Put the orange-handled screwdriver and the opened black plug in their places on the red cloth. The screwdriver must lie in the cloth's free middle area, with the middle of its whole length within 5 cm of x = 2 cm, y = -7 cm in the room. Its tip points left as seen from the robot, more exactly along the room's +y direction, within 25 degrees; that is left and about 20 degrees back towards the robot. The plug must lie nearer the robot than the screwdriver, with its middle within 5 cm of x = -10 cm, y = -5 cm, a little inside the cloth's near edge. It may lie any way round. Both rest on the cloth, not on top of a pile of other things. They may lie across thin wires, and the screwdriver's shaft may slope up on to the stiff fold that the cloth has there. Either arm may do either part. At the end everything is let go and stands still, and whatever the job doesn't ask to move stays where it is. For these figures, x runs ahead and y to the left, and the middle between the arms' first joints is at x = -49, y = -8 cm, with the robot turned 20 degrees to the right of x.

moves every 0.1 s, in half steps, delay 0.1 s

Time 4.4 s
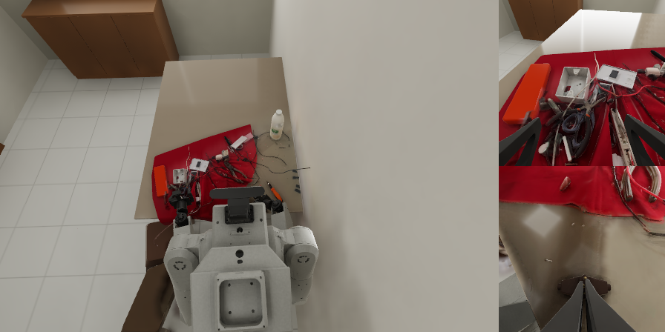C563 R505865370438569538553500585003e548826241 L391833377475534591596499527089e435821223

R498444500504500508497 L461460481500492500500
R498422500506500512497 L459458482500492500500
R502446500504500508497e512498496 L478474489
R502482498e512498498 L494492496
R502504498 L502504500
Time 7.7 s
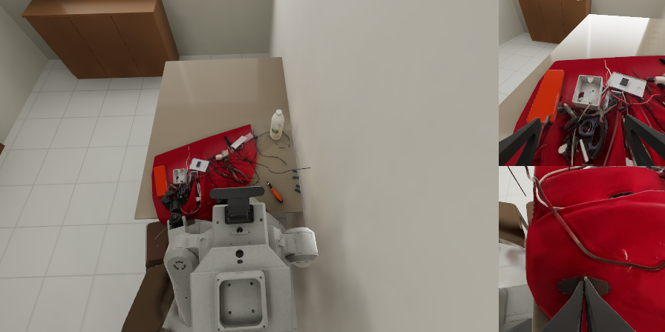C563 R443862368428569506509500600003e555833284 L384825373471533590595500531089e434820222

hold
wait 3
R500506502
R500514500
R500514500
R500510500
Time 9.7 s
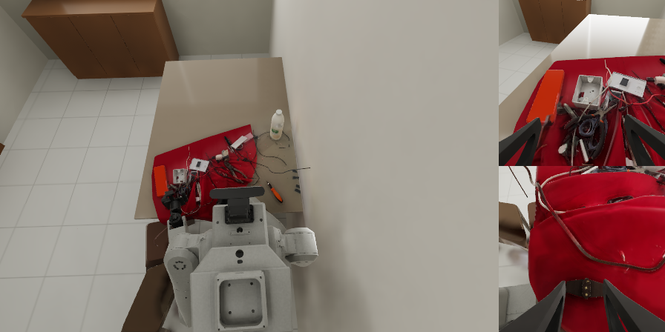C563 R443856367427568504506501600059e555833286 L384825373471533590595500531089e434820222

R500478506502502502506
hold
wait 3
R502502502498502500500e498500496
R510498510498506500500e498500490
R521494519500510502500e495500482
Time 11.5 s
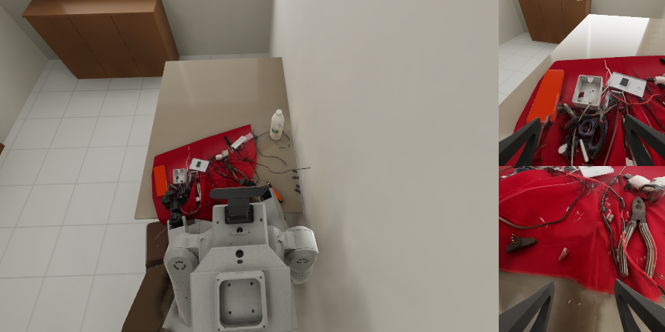C563 R489853388434563541556504583064e551832262 L384825373471533590595500531089e434820222

R642522491496536498500e489484432
R639520483496532494500e492482434
R633518475496530494500e492482438
R625516469498528494500e492482442
R615512466498526492500e492482446
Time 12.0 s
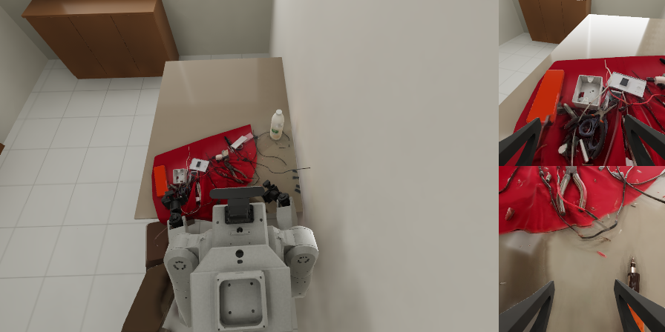C563 R522857386450567555576504565064e549828248 L384825373471533590595500531089e434820222

R599512464498522492500e494482454
R579506469498516494500e495486464
R557504476498512496500e497490474
R534500487500508498500e497494484
R512498496e498498494
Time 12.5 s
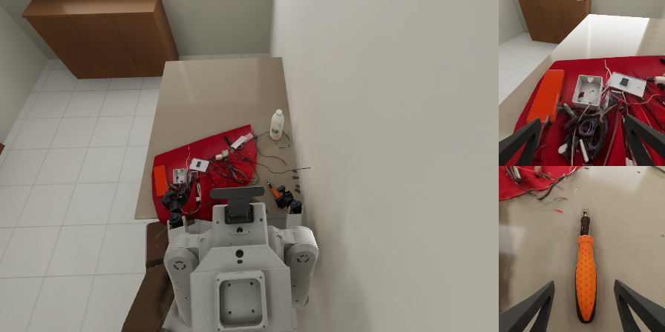C563 R544860378464571560586500551064e548825239 L384825373471533590595500531089e434820222

R500496500
R498494502
R500494502
R500496504
R500496504
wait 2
R494512508498498498491
R489526518494498496491
R485536521492498496495
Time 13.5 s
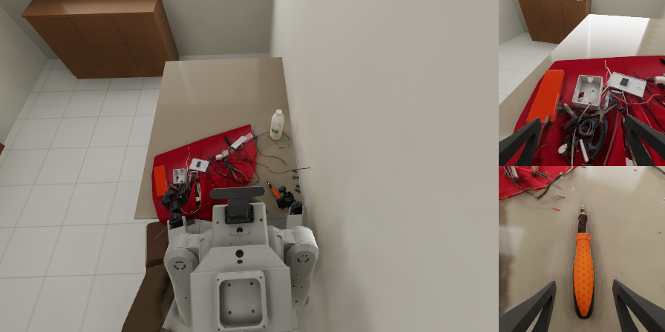C563 R543862379463572559586501552056e547825239 L384825373471533590595500531089e434820222

R489538520494500496500
R498534512
R500532504
R500522500500500500488
R500518500500498500488
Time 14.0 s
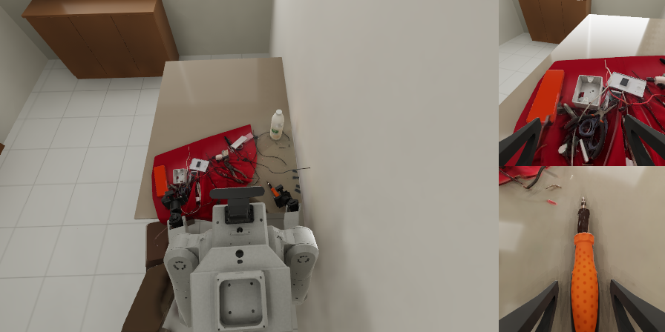C563 R542868382465574558586501552053e547827243 L384825373471533590595500531089e434820222

R502510500500500498460
R502506498498500498460
R500502498498500500468
R498502498500500500469
R498502498500500500469
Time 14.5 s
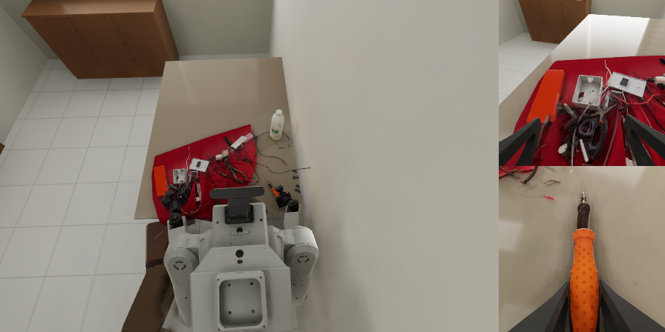C563 R542870382465574558586500552032e547827243 L384825373471533590595500531089e434820222

R500488498
R500474500504500502490
R498442502508500506490
R498420500512498508490e510494488
R502444500508500506490e512496490
R502480500
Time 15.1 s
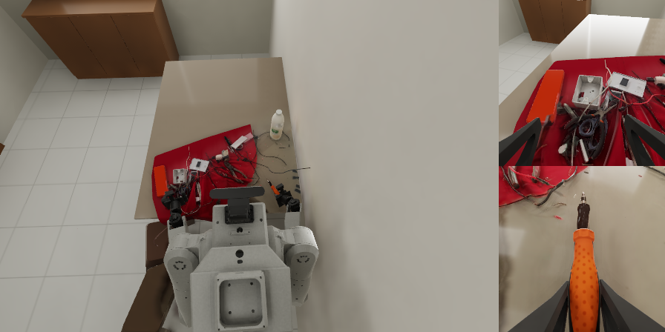C563 R540858383462569562585501552032e547826242 L384825373471533590595500531089e434820222

hold
hold
hold
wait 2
R498500502502498500490e502500502
R486500509502496500490e502502506
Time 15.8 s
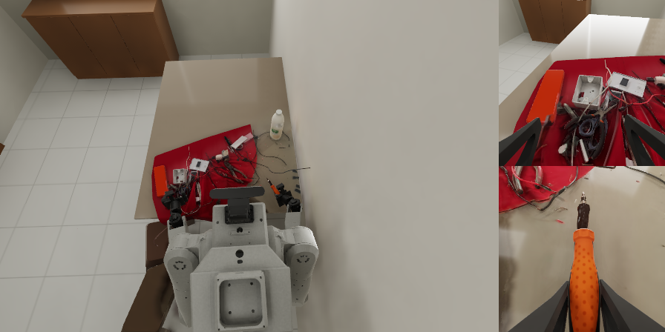C563 R540858382462569561585501552032e548826242 L384825373471533590595500531089e434820222

R471502517504490502490e501506516
R453504526506486504490e499510526
R435502536508482506490e497514536
R424500543510478506490e496516544
R414498547514474505490e496518552
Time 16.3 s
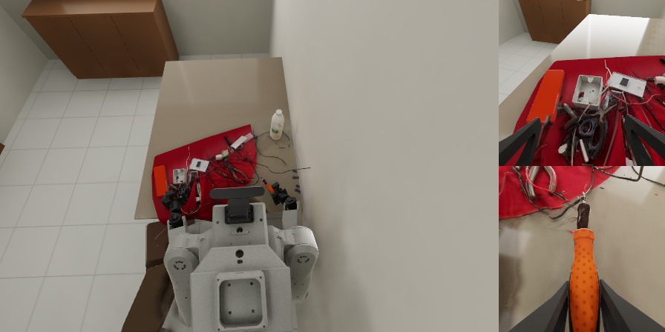C563 R531860387454566560580501560032e548828246 L384825373471533590595500531089e434820222

R404498548514470505490e496518558
R396498546514468505490e496518562
R390496546516466503490e497516568
R386496542516464503490e497514570
R383494536516462503490e495514574
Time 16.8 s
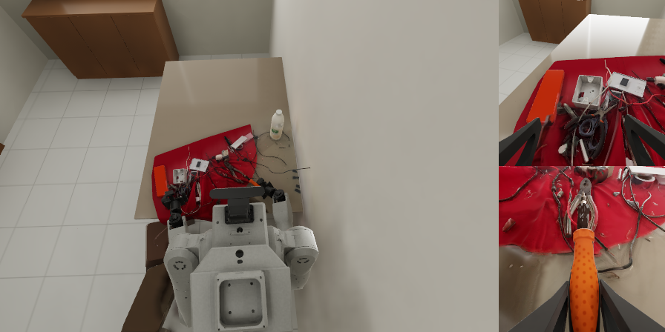C563 R501860397434555551558494581032e547832261 L384825373471533590595500531089e434820222

R385494532516462501490e495510576
R387494526518460499490e497508578
R391496520518460499490e497506578
R399498516518460499490e497504576
R406500512516462497490e497500576
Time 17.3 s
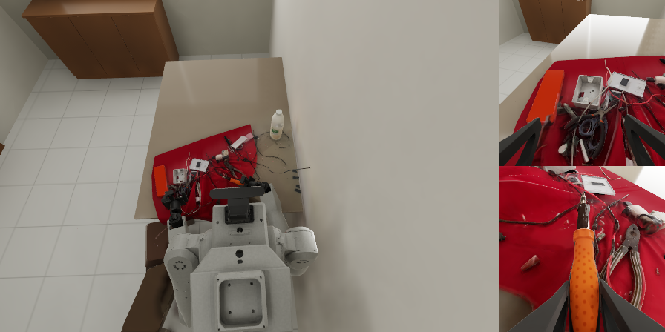C563 R472860401418548532527481595032e546834279 L384825373471533590595500531089e434820222

R414504507516462495490e497498574
R424506503516464493490e497496570
R434506502516466493490e498494566
R444508500514468493490e498494562
R454510500512470494490e498492556
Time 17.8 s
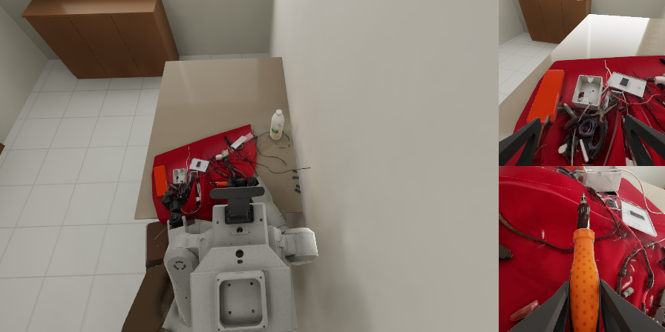C563 R454862400414549514498470595032e545833293 L384825373471533590595500531089e434820222

R464510499510474494490e498492550
R474510499508480496490e499492540
R480508499508484496490e501494532
R486508501506488496490e501494524
R492504500504492496490e499496518
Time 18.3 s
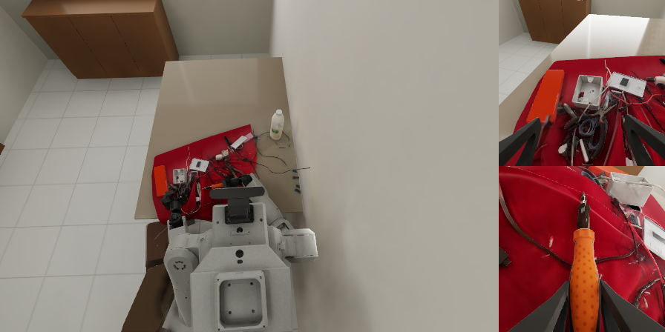C563 R445864399414551501479462590032e545832303 L384825373471533590595500531089e434820222

Re498498508
R498502498
hold
R500504496
R500504496
R500504498
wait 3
R500508498
R500516498
R500516500
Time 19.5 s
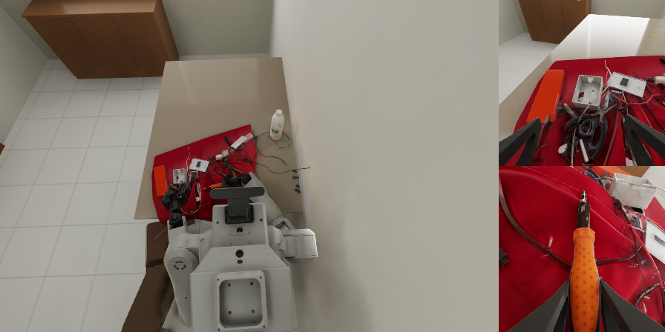C563 R445865399415552500476462589032e545831304 L384825373471533590595500531089e434820222

R500510502
R498502502500500502516
R498500502500500502516
R498498502500500502514
R498494504
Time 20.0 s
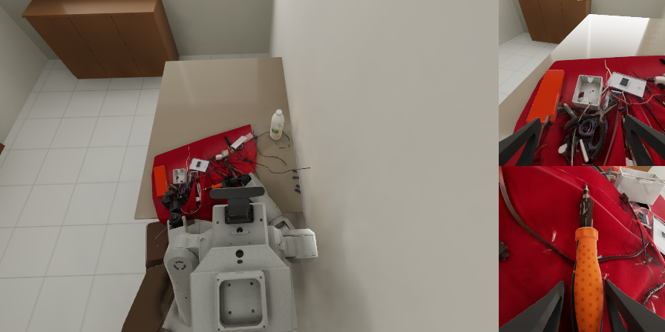C563 R445868398415553499475463589045e545831305 L384825373471533590595500531089e434820222

R500494504
R500496504
R500496504
R500482496
R502470490
R504444488500506502520
R505428486498512504520
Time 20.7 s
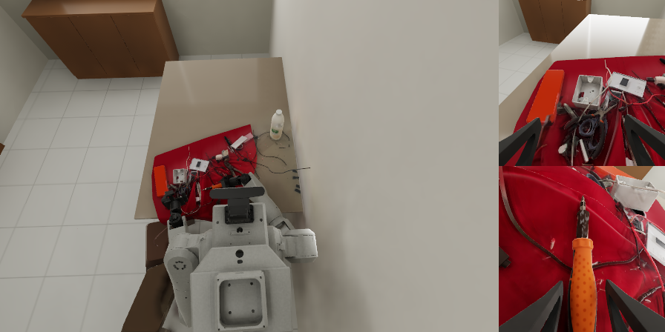C563 R444861397415552500477462589054e545832303 L384825373471533590595500531089e434820222

R506420490498520504511
R504420494500524504500
R500452496500516504500
R500484498
R502504500
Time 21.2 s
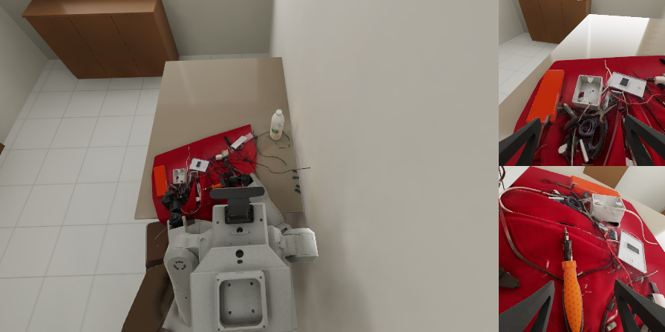C563 R446847396414550510489462592064e546833296 L384825373471533590595500531089e434820222

hold
hold
hold
hold
hold
